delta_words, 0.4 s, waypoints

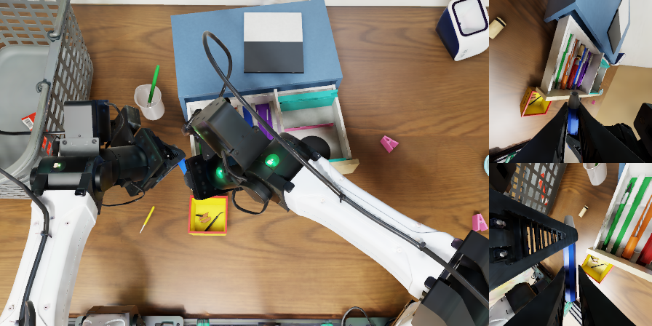R -86 709 222, -59 80 13, 76 49 43, 16. L -115 707 261, 59 71 38, 60 -70 38, 14. Camera 898, 0 94 33, 100 0 0

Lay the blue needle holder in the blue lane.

R left 1 near 1 tipaway 0 close 16 L right 0 tipaway 0 open 24
